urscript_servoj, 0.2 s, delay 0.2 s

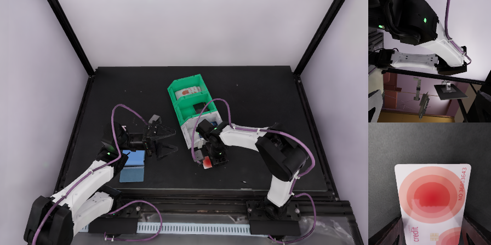R joints 45 104 58 -44 -1 -63, 213 -93 14, 0 1 -100, 95 30 0, 53. L joints -21 54 23 37 68 -106, 164 70 290, 0 -100 5, 18 5 98, 86. Camera -170 11 970, 51 3 -86, 2 -100 -2
servoj([0.7782, 1.8155, 1.0183, -0.7604, -0.0177, -1.1008]) # right
rq_move(99) # right
servoj([-0.3722, 0.9374, 0.3985, 0.6446, 1.1869, -1.8441]) # left
rq_move(1) # left

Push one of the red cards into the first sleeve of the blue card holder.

servoj([0.7918, 1.6703, 1.1190, -0.9947, -0.0326, -1.0885]) # right
rq_move(102) # right
